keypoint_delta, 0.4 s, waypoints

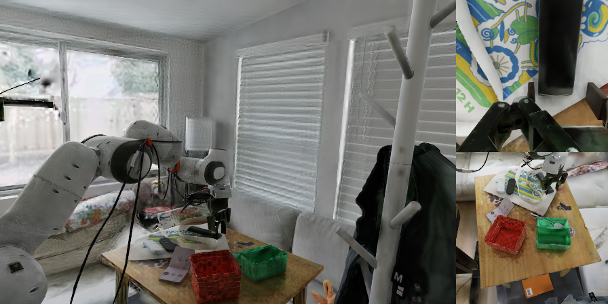R -13 499 1132, 4 100 -3, 52 1 86, 58. Camera 519, 1 14 99, 100 -4 0

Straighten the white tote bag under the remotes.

R498472500504500501500500493
